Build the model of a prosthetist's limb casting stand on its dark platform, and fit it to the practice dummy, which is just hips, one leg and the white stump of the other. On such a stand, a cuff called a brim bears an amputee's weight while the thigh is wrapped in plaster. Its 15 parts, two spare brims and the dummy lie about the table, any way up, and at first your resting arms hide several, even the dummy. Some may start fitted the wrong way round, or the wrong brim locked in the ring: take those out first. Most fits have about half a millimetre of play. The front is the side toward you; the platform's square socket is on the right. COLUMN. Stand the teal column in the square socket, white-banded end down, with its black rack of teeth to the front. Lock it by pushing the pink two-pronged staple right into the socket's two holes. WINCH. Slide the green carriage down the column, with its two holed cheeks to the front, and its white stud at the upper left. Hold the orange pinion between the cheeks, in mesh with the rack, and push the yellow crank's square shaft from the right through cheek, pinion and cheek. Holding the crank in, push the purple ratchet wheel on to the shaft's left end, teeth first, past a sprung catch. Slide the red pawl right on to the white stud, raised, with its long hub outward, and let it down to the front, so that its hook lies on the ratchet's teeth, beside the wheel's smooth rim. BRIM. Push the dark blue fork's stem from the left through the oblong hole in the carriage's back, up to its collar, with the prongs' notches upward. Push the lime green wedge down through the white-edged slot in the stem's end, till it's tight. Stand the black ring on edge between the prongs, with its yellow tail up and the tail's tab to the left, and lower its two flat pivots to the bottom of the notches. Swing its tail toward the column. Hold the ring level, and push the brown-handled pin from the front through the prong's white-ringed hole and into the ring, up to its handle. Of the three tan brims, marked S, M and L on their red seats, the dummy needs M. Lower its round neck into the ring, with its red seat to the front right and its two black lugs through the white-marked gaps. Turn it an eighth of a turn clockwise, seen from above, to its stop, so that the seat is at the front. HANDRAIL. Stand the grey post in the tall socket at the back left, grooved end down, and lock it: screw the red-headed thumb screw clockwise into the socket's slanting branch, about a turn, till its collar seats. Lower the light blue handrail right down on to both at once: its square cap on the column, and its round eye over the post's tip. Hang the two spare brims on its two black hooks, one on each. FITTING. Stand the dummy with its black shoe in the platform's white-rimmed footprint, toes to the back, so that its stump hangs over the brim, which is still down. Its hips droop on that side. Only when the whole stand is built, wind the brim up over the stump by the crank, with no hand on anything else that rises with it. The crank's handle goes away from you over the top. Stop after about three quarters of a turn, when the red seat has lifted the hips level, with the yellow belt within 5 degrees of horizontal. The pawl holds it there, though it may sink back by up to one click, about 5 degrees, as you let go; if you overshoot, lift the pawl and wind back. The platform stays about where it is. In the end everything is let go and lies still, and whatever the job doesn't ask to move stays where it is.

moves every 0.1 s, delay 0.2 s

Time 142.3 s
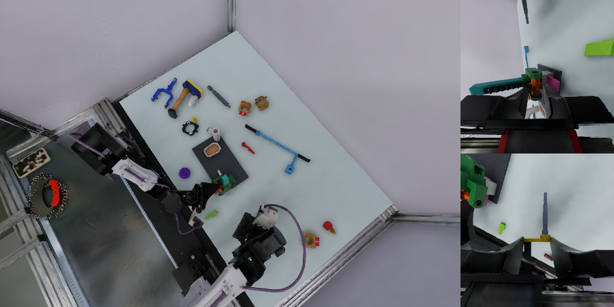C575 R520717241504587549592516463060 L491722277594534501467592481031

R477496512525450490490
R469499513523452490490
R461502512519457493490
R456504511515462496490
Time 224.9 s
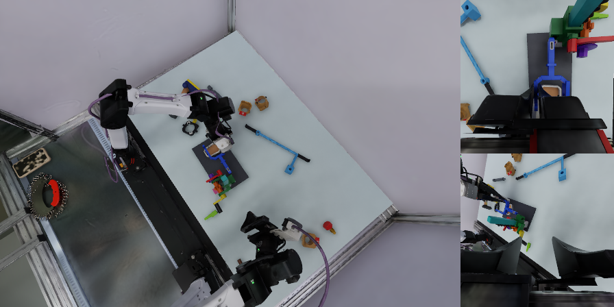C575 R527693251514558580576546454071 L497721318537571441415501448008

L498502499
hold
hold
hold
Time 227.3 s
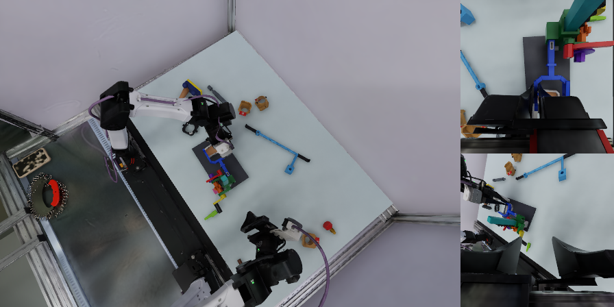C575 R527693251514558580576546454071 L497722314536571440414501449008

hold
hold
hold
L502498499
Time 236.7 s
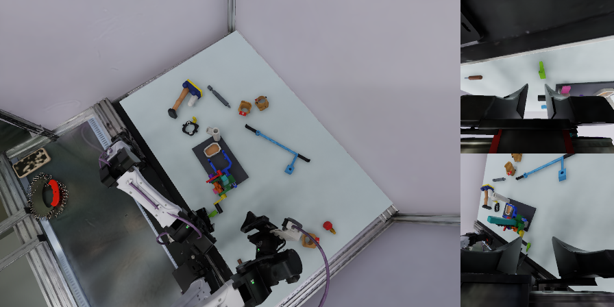C575 R527693251514558580576546454071 L482727247506600499459503591037

L499504510506499499500
L498503507504500499500
L497503505503500500500
L497501503
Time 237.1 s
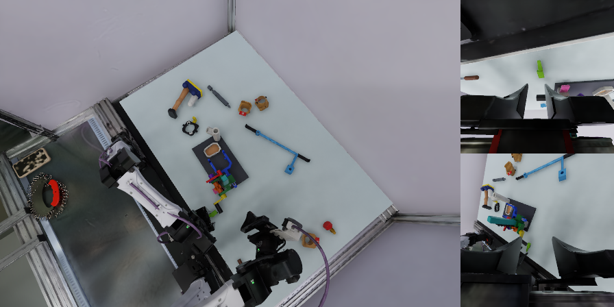C575 R527693251514558580576546454071 L482728249507600502459501591037

L500497499
L500497497
L500497497
L500497497
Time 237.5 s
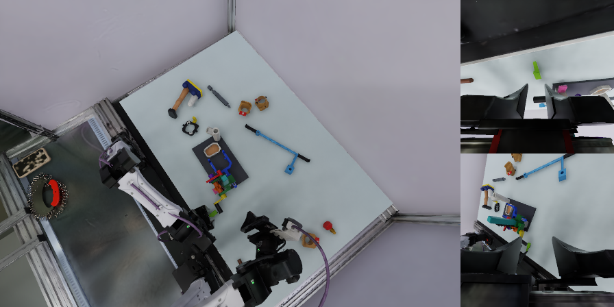C575 R527693251514558580576546454071 L482729251507600505459498591037

L500497498
L501497498
L501497498
L501497498
L501497498
L501497498
L501497499
L501498499
L501498499
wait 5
L500505500500493500500
L500511500500485500500
L501516500500479499500
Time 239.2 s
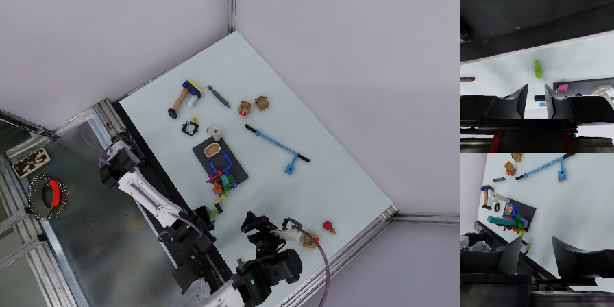C575 R527693251514558580576546454071 L482728250508600505458499591037

L501522502501475500500
L501530505502480501500
L503532506501486500500
L504528505501492500500
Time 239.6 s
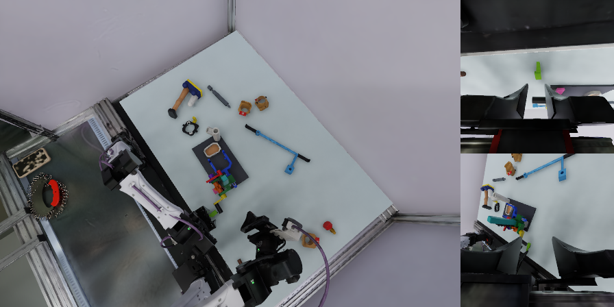C575 R527693251514558580576546454071 L482730250507600505444500583037

L503525504501495500500
L501523505502497501500
L500523507502497501500
L499520508502498501500
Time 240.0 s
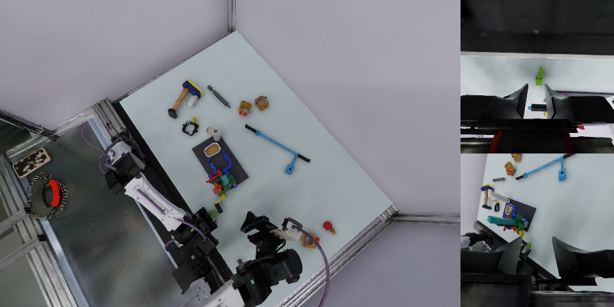C575 R527693251514558580576546454071 L483734250508600504438502579037

L498518508503498502500
L499515508503498501500
L499514507503498501500
L499514507502498501500
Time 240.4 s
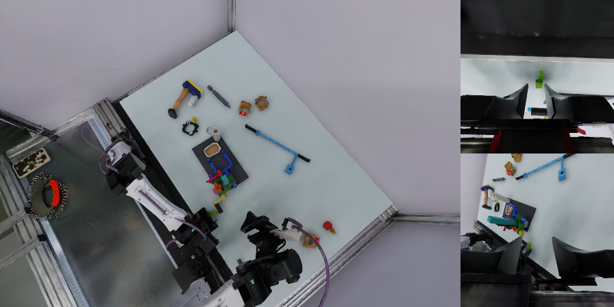C575 R527693251514558580576546454071 L483736250508600504438502579037

L499513507502498502500
L498511506502499502500
L500506504
L501501502
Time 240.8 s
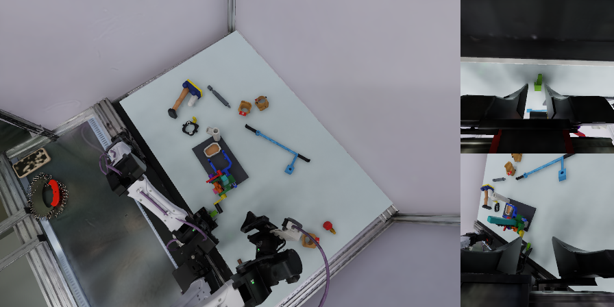C575 R527693251514558580576546454071 L482739251507600506437500578037

hold
hold
hold
hold
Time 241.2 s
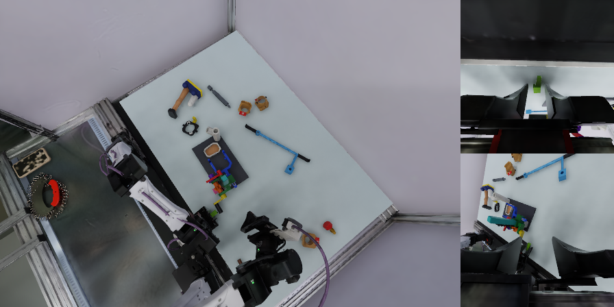C575 R527693251514558580576546454071 L483740251507600506437499578037

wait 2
L500499502
L501499504
L501499504
L501499504
L501499504
L501499503
L500499503
L500499503
L500499503
L500499503
L500499503500500500470
L500499503500500500470
L501499502500500500478
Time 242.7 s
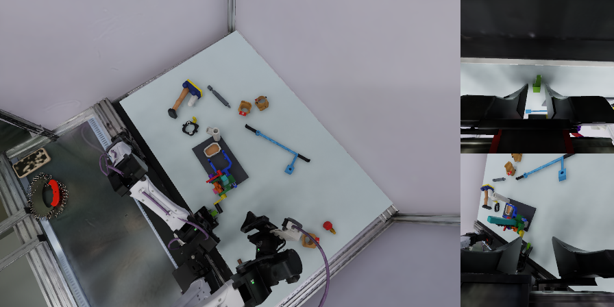C575 R527693251514558580576546454071 L483740252507600507437499577033

L500499500499500500491
L500499500499500500491
L500499500499500500491
hold
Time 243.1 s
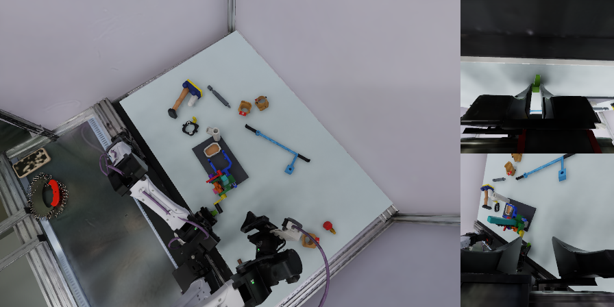C575 R527693251514558580576546454071 L483740252507599507436499577017

hold
hold
hold
hold
L499500499
L499499499
L499499499
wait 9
R489494508499492504500 L496488502501500502490
R478488515497484507500 L492476504503500503490
R466474527495473509488 L491459497500501501490
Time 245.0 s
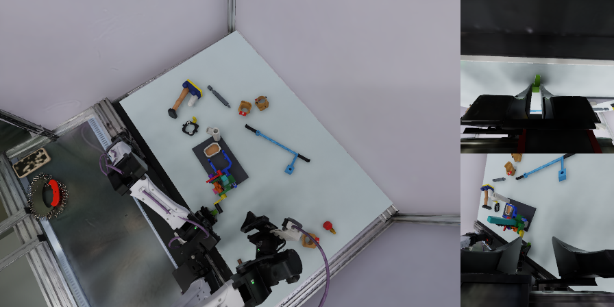C575 R527693251514558580576546454071 L483740253507599507436499577017

R457462536495465508488 L492444488497501498490
R447458538494460507472 L491435473490502490490
R441459535493458507480 L487432462486503484490
R436466528492457507474 L473434470487503476490
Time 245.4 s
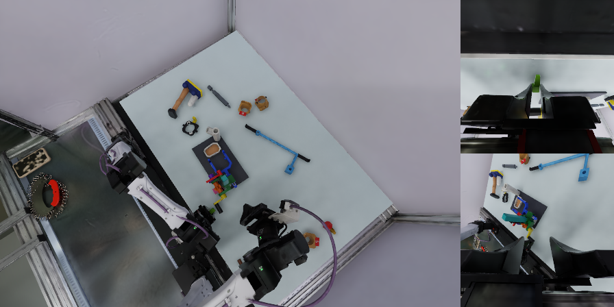C575 R521685261493562578583548470057 L481734254504600508436496577017

R434470522491456506487 L462440483489502470490
R433481517491457504491 L473455523500497464490
R433488514491458502500 L495462553509491458490
R438502512492464501500 L518467574517485456490
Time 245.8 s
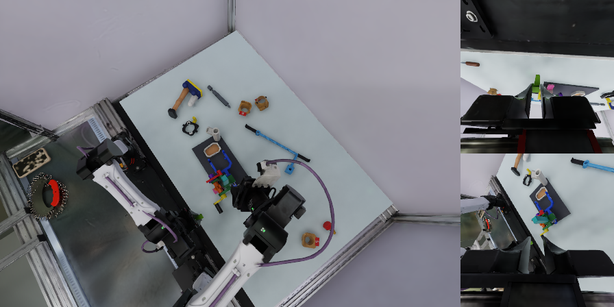C575 R506673275462566565588547504029 L468718249518598498443512581017

R447512511494470501500 L530469584523481456490
R460518508495481501500 L533461581526480457490
R471519507497488501500 L532452579527480456490
R479516504498494501500 L527442559522482458490
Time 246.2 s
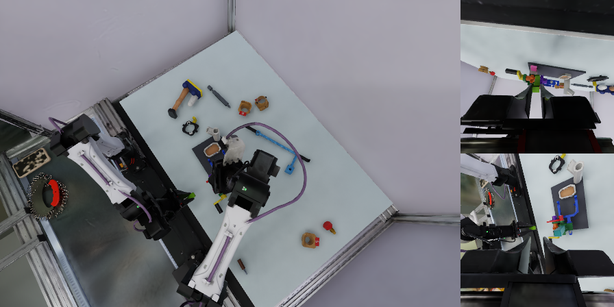C575 R488673282442569543581548533029 L465714271546587517442516580017

R483517501497496501500 L522436541518485459490
R488512499498498501500 L517440510507491466490
R492504498 L511448489499496472490
R496500498 L506459480495499478490
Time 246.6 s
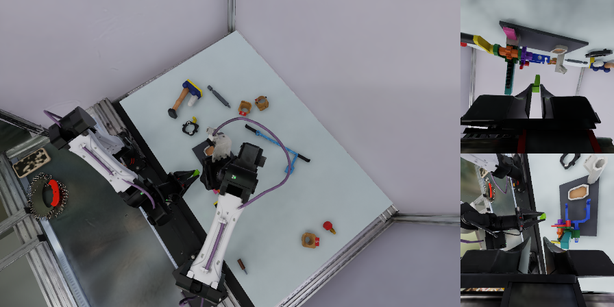C575 R482678284438570536578549539029 L471705289564565540436517575017

R496497497 L505464475492501482490
R496497496 L506467480493500484490
R496497495 L507469486494499485490
R496497495 L507471491495498486490
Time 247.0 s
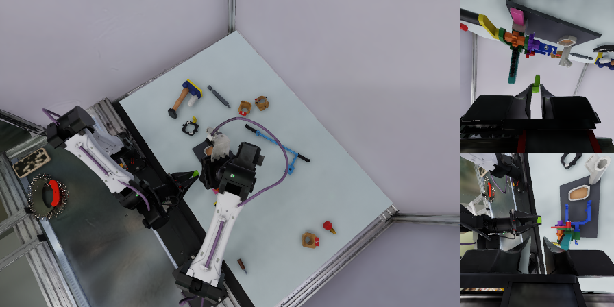C575 R482680285438569536578549539029 L471700286571559539439524575017

R496498495 L507473492496497487490
R497498496 L507474493496497488490
R498499498 L506474493497497488490
L506477495498498489490
